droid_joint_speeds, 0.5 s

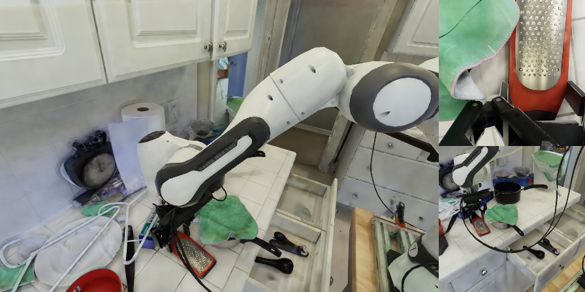R joints 10 49 11 -85 -5 123 31, 620 226 11, -22 3 -98, 14 99 0, 69. Camera 347 535 598, 39 -76 -52, -87 -49 6

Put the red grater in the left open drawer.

[0.11, -0.03, 0.00, -0.01, 0.09, 0.03, 0.35, 0.67]
